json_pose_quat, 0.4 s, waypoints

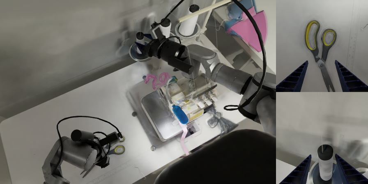R 663 -227 220, 90 34 -27, 35 -94 -1, 60. L 301 135 53, 1 -25 -97, -100 -5 0, 67. Camera 161 42 924, 35 -18 -92, -45 -89 0
{"right": {"position": [0.663, -0.227, 0.220], "rotation": [0.110, -0.785, -0.141, -0.593], "gripper": 0.060}, "left": {"position": [0.301, 0.135, 0.053], "rotation": [0.088, 0.719, -0.683, 0.092], "gripper": 0.067}}

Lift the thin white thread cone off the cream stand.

{"right": {"position": [0.676, -0.226, 0.216], "rotation": [0.105, -0.786, -0.140, -0.593], "gripper": 0.014}, "left": {"position": [0.302, 0.135, 0.063], "rotation": [0.088, 0.718, -0.684, 0.094], "gripper": 0.068}}
